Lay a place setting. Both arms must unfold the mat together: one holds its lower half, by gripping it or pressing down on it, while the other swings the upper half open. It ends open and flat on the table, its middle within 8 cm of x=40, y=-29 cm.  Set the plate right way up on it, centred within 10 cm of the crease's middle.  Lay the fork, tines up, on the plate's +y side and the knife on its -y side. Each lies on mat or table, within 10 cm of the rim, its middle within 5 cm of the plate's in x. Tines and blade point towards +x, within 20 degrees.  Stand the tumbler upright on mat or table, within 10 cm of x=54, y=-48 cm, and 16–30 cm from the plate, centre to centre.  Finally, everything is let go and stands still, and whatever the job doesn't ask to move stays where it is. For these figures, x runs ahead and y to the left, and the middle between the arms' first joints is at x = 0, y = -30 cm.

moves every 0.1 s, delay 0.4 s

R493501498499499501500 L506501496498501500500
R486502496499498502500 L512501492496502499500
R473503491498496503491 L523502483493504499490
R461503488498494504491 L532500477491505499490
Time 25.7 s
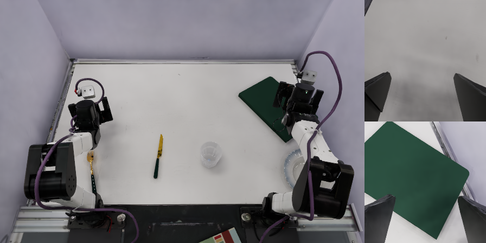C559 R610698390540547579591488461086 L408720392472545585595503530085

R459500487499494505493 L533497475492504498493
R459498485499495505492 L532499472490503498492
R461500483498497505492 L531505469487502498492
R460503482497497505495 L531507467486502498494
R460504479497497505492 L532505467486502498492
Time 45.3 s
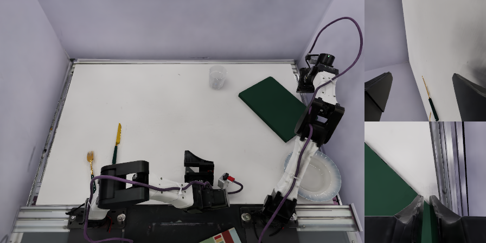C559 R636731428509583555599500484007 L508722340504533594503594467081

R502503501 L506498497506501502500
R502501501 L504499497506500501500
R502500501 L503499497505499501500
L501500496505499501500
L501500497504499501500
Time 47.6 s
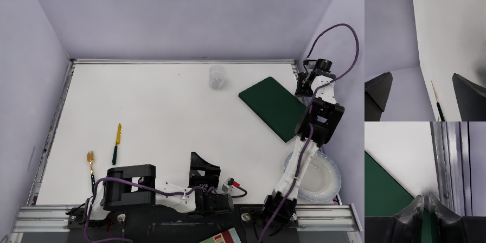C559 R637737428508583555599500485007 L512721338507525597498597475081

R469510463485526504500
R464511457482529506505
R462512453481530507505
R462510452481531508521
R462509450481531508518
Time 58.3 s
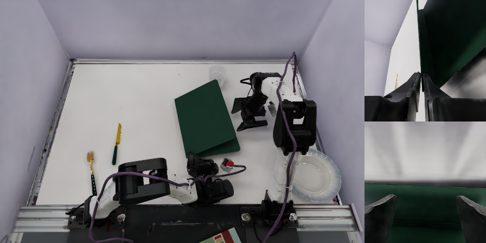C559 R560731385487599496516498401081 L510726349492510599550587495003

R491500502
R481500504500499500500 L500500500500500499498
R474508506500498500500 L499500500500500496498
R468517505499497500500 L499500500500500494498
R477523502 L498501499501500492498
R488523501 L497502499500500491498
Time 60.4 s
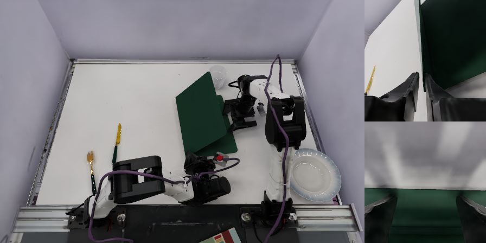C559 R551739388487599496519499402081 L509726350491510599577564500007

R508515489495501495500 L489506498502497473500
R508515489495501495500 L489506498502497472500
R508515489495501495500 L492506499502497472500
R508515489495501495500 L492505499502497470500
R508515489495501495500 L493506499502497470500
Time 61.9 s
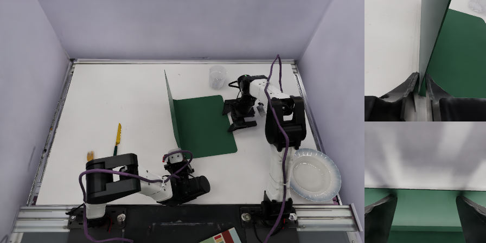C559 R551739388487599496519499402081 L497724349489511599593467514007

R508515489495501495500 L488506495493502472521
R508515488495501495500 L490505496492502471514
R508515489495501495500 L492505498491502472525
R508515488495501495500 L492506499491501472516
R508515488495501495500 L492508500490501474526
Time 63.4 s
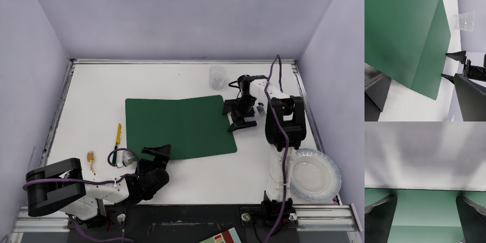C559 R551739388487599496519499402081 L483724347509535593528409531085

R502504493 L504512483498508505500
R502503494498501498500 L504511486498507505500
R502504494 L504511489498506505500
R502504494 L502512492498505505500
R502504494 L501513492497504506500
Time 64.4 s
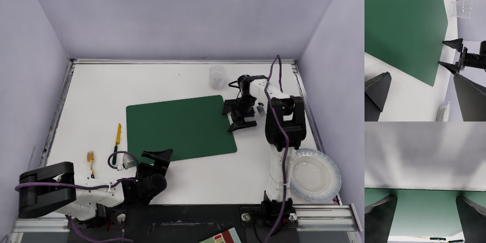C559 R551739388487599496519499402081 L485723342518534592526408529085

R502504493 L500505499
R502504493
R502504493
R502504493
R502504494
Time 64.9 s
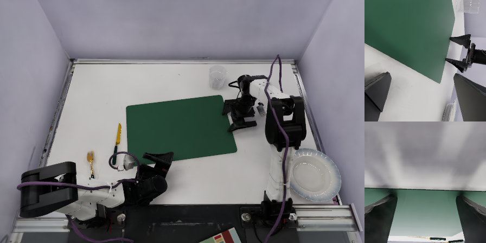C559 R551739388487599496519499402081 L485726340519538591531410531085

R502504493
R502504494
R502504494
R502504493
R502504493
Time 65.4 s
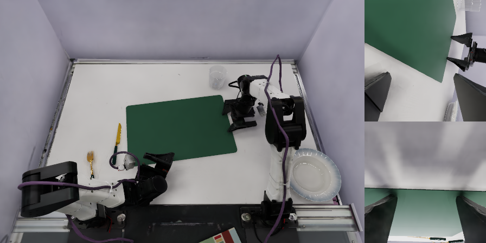C559 R551739388487599496519499402081 L486726340520538590532410530085

R502496494 L499495500
R502488493 L499489500
R505471490497498496500 L494478499499500502500
R508453487496496494500 L489468499497501504500
R512451481494490490495 L481473498494504508494
R516457474494485486495 L472486496491506513494
R519469464491481483491 L462506494488507519490
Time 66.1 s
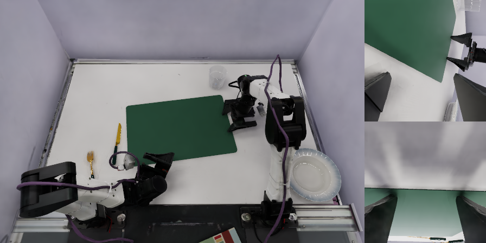C559 R551739388487599496519498402081 L485725340520538590532410530085

R521476460490479482495 L460516491487509522494
R522476463491478481492 L461516490486510521491
R524476466492477481495 L461515489486511521495
R525475467493477481492 L462513488486512520492
R526475467493476481495 L464511486486513519495
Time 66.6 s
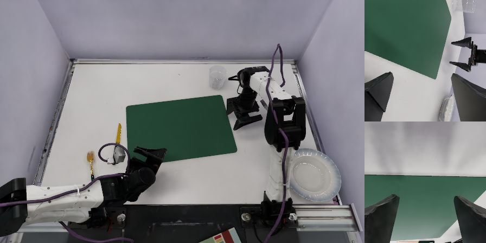C559 R556730383501599488528488405073 L478715340522543588537413533077

R527476465492477480493 L466507486486513518492
R528479463490477480500 L467505486486513517495
R528480463490477479494 L467504485486514516493
R528480464490477479500 L468503485486514516500
R529479466490477479494 L469502484487515515494
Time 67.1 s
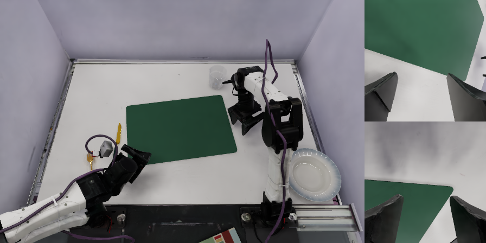C559 R561728375522596482544474414063 L464719338518557580554426541066

R529478468491477479500 L471500485487516514500
R530478469491477479494 L471499486488516513495
R530478469491477479500 L471498487488516513500
R529477470491477479495 L472498487488517512495
R528477472491477479500 L472497488489517512500
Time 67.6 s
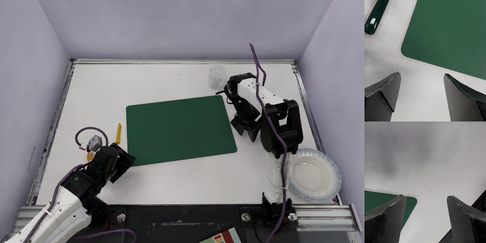C559 R569726364549585481557452433055 L447722336510573568571447546057

R528478474491477479500 L471497489489516512500
R528478475492477479500 L471496491490516512500
R528479476492477479500 L470495492491516512500
R527479478493477480500 L469495493491515512500
R525480481494477480494 L469494494492514512494
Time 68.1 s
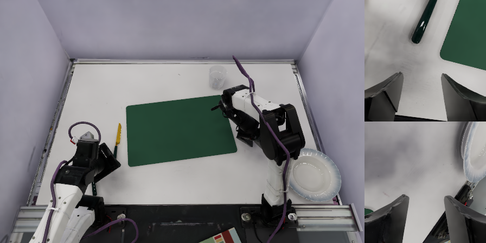C559 R577723353570570486558433454048 L433724332503584554583468546051

R522481484495479482494 L471494496493513511494
R518483489496482485500 L477493497495511509495
R516484492497484487500 L482492499497509507500
R515485493498486488500 L487492500498507505500
R513486493498487489500 L488491501499504504500
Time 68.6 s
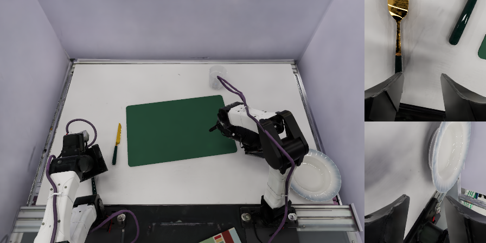C559 R584720343584554496552418475046 L421726329496591542591486539049

R511486494498488490500 L490491501499502503500
R509487496498489492500 L491491502500501503500
R509487496498490492500 L494491502
R508488495498490492500 L495491502
R509488495498490492500 L496491503
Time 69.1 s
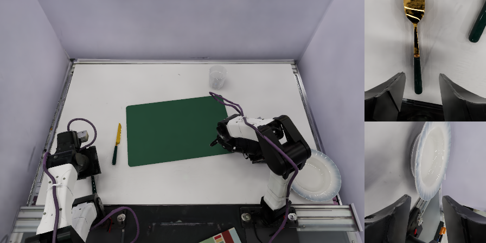C559 R590718338591541509542410488042 L415727327493594535596497529045

R507489496499491494500 L497491503
R505489499500494496500 L497491503
R503489501501495497500 L497492502
R503490502500496497500 L498495501
R503490501500496497500 L500498499
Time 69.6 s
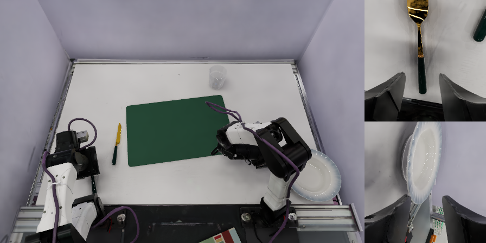C559 R592717335593535515536407495042 L414727327492594534596499526045

R503491501500496497500
R502492500499497497500
R502493499499498498500
R502495499498499498500
R502496498
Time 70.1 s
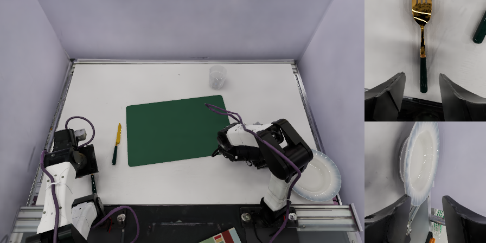C559 R592717335593534517535406495042 L413725328491593535596499528045

R501498498
hold
hold
hold
hold
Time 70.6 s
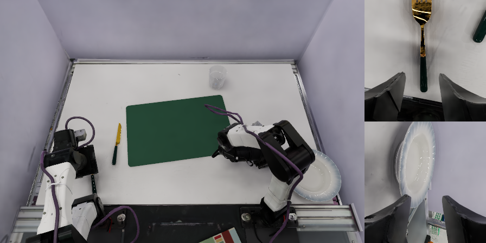C559 R593715336593532520533406496042 L413725327491593535596499528045

R501511499 L500505499500500500495
R502520498 L500510498500500500495
R508534497 L501519497500500500492
R512544498 L502527496500501500495
R511541500 L502528495
R516533503504501503500 L500525497
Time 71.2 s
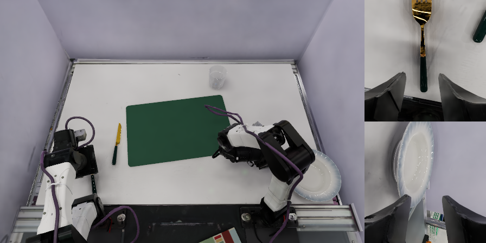C559 R593715335593531520532405497042 L413725328491593535596499528042

R519526505505500503500 L499521501
R521520505505500502500 L500520502
R518516507506499502500 L500519501
R512511509507498502500 L500519499
R511508508506498502500 L501519497
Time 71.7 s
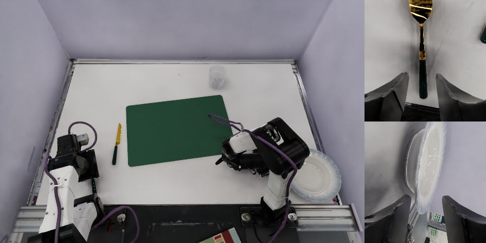C559 R598725331593531518531405501042 L413731326491593534596499528036

R507506508506499502500 L501516496
R503504509505500501500 L501512497
R500503509505500501460 L501509498499501499463
R500503508505500500460 L501509497499501499463
R500503508505500500471 L501509496498501499476
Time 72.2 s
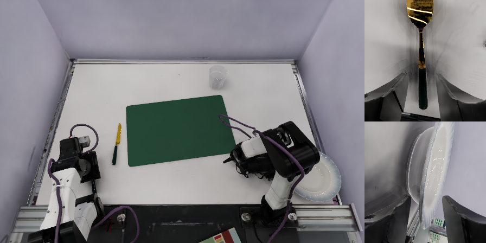C559 R605729329593532518532405501042 L413736326491593536596499528036

R501501506503500499500 L501509496498501499489
R502499505 L501509496498500500489
R501499505 L500509496498500500489
R499499506 L500502497
R497499508 L501496497
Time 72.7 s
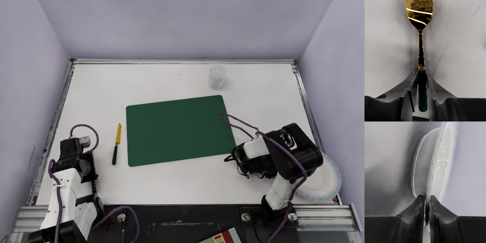C559 R605731330592534519535406499004 L413736327490593536596499528011

R496498508 L501483497
R497497507503500500497 L501474497
R497497505503500500497 L501468498
R498497504 L500471499
R498497504 L501476497
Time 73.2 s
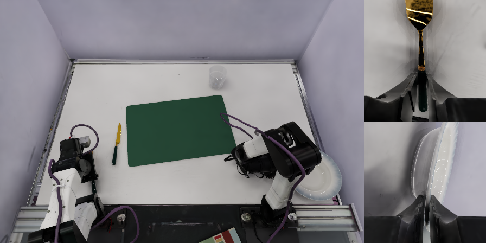C559 R606731331593533519533406499004 L413736327490593536596499528011

R498497504 L502481495
R498498503 L502482496
R499498502 L501483497
L501484497
L501484498
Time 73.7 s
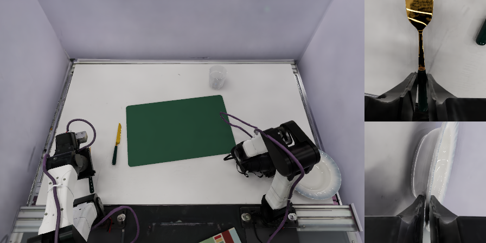C559 R605731332593532519533406499004 L413728327491593536596499528011

L501484499
L500485499
L501488499
L501491498
L501493499
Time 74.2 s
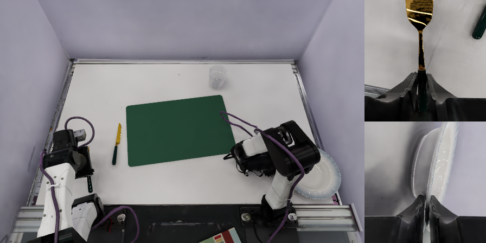C559 R605731332593532519533406497004 L413723327491593535596499528011

L500494499
L500493500
L500493500
L500494501
L500497500
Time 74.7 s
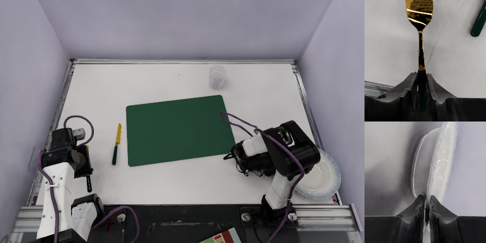C559 R605731332593532519533406497004 L413721326491594534596499528011

hold
hold
hold
hold
hold
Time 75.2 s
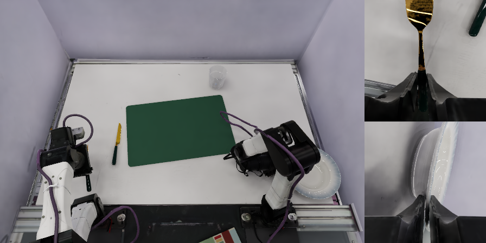C559 R605731332593532519533406497004 L413720327491593535596499528011

R501495501499498498497 L501499503502500499490
R503491501498497495497 L502499505503500498490
R504484502496496493497 L505498513505498495490
R505477501495495491497 L508497520508497492490
R506464502494494490497 L511496529512495489490
R506453501492494488497 L514494536515493486490
R498448507492490488497 L515493540516492485490
R490447513490486488497 L516493542517492483490
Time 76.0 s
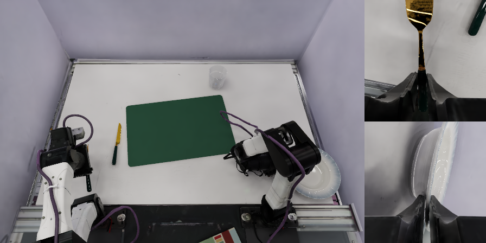C559 R605730332593532519534406496004 L414720327492593535596498528011

R491459511490487489497 L513495533513494487490
R486470515491485489497 L514495531513494487490
R482479519491483489497 L514496530512495486490
R479484520491483489497 L514498527511496487490
R473485526494481490497 L516500528510496485490
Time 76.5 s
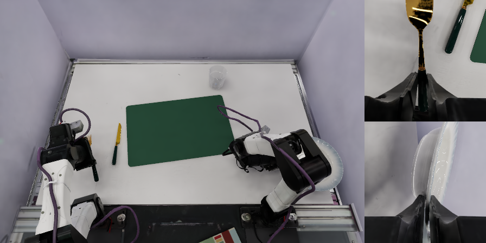C559 R602719337591530527532406495004 L418718336501588547593482532011

R471487529496480490497 L518500529511496484490
R476489525496483490497 L517501526509497485490
R472489527498482490497 L518500527510497484490
R469488529500481490497 L520498529511498483490
R474488525500483490497 L519499524510499485490
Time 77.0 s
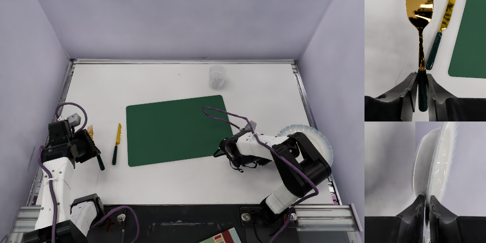C559 R593715344586529543531405502004 L420716345507581558588468534011

R470487526502482491497 L521498526510500484490
R468486526503482492497 L522496528511500482490
R476486520503486492497 L520497523509501485490
R472487520504484493497 L521496524510501483490
R470489520503484493497 L523494525511502482490
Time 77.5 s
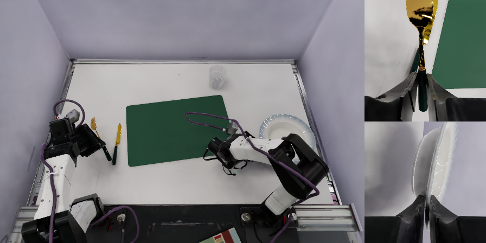C559 R581715352575529560528405511004 L424715353515574566581452534011

R463490522504480495497 L526494528511503479490
R456489525504479498497 L528494529511504478490
R467490520504484499497 L523493522510503483490
R464491520504483501497 L523490521510504483490
R460494520503481503497 L524488520511505482490
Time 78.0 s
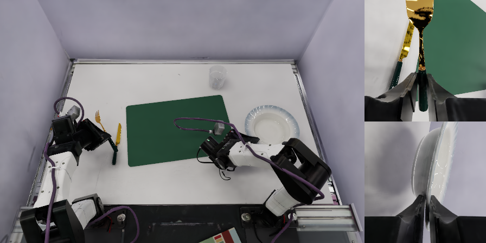C559 R570714358561528574524404517004 L429714361525564573572438530011

R465496517502483504497 L522491517509505484490
R458495520502480506497 L524493515508506483490
R454495521502478506497 L525490515508507482490
R460496518502481506497 L522490513508506485490
R453496518502478506497 L523491512507508484490
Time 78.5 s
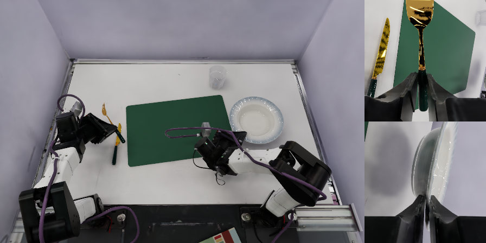C559 R558713364546526585517404520004 L434713370536552577560423524011

R448495518503475506497 L525489511508509483490
R455495516503478506497 L523490509507508485490
R449493515504476508497 L525490508506509484490
R445490515505474508497 L526487508507510483490
R452490513505478509497 L522489505506509485490
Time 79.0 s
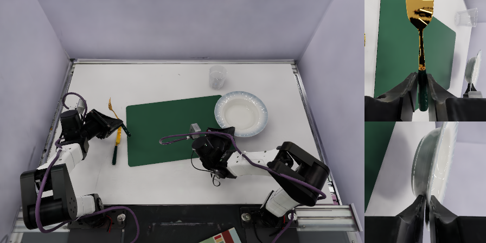C559 R548712368530528591515404524004 L439712375545543578549415518011

R446488512506475509497 L523489505505511484490
R441483511506473510497 L524484506507512484490
R435480511507471511497 L528483507507515482490
R429477509508469512497 L530481508506517482490
R426472509509468514497 L529476507507517482490
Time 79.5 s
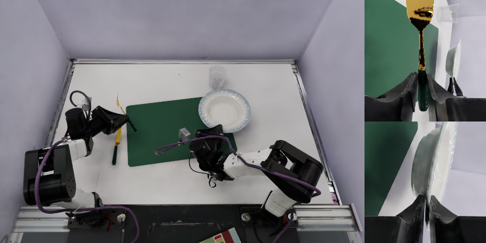C559 R534714371509530595508405530004 L445711380557531576534407513011

R424466509510468515497 L529474505508518482490
R436462509511474516497 L522478500507514487490
R434462509512474518497 L521481498506515487490
R433464508513473518497 L521481498505515488490
R438474508512476518497 L520483499505514489490
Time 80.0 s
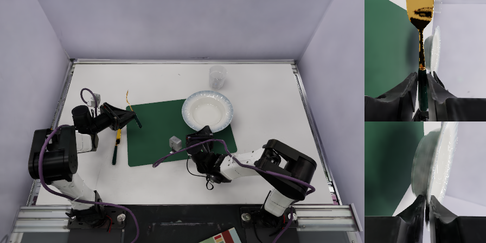C559 R521717371487535593497406535004 L452710385570518569517402509011

R444481507512479518497 L519487497503513491490
R454482507513484519497 L513489493503509493490
R460480507513487520497 L509490493503507496490
R465477506512488520497 L507493493503505497490
R468475505511489519497 L506495494502504498490
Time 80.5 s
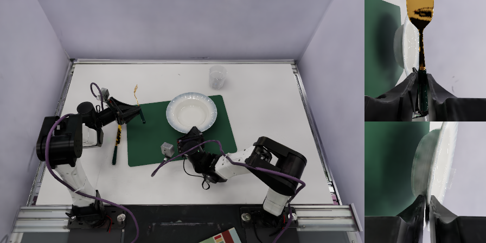C559 R510721371470537588490407536004 L458707388580505559503400504011

R471477503509489517497 L506496495502504499490
R473481501507489514497 L506498495501503499490
R475484499505489512497 L505499496501503499490
R476487498504489511497 L504500497
R476488498504489511497 L501501498
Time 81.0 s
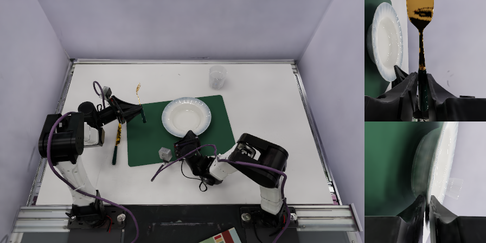C559 R506729371466538586489407536004 L460704387583501556499400503011

R477491497503489510497
R478494497502488509497
R478496496501488508497
R479499495501488508497
R479500495500488508497
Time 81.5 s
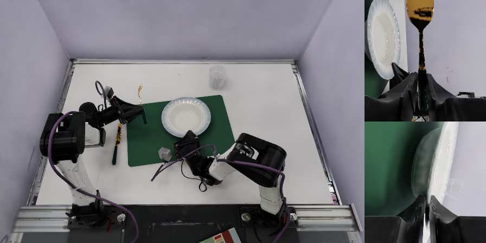C559 R506729371466537586490407536004 L461704386585499553498400501011

R479500495500488508497
R479499495500488507497
R479499495500488507539
R479499495500488507539
R480498495501489507532
R483498495501490507500
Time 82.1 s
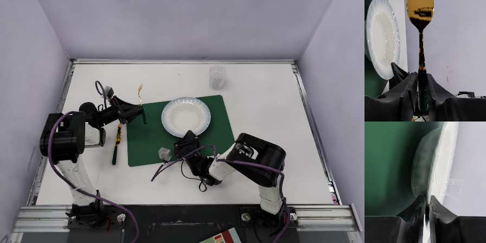C559 R506729372465537586490407535004 L461704386585499553498400501011

R486498496500492506500
R488497497500494505500
R491496499500496504500
R495497499500498502500
R498499500
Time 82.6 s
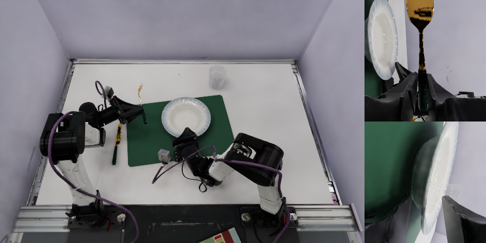C559 R504730371461536585491407535042 L461704386585499553498400501011

hold
hold
hold
R502497493
R503495485
